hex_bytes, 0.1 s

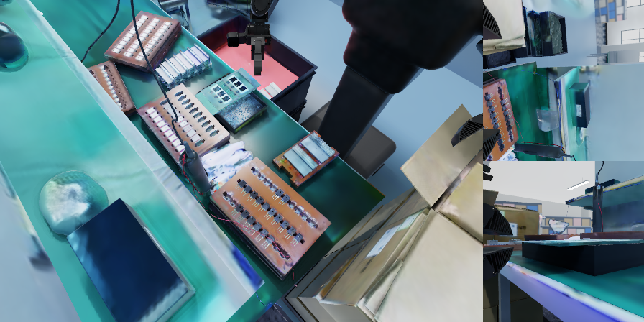R 54 719 750, -3 1 -100, 1 100 1, 13. L 380 401 186, -88 27 -40, -42 1 91, 94. Camera 757, -1 89 46, 100 1 0

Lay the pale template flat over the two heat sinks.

827800827800800800E07800800800800800800000
